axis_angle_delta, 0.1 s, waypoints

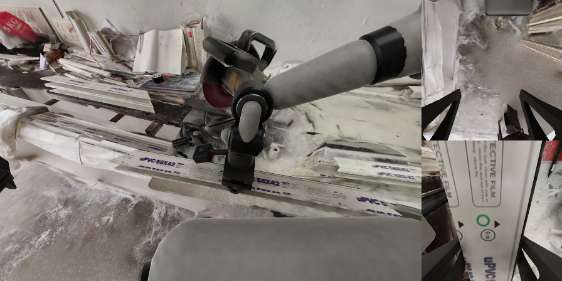R 285 -5 86, -1 1 -100, 97 -23 -1, 59. L 183 480 172, 0 0 -100, -100 1 0, 87. Base. Camera 63 61 468, 70 0 -72, -1 -100 -1

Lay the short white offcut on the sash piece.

right position: 0.8 7.9 -0.3; rotation: -0.27 -0.67 0.69 2.1; gripper: 1.8
left position: 0.0 0.0 0.0; rotation: -0.19 -0.70 0.69 0.7; gripper: 8.8
base: 0.0 0.0 0.0
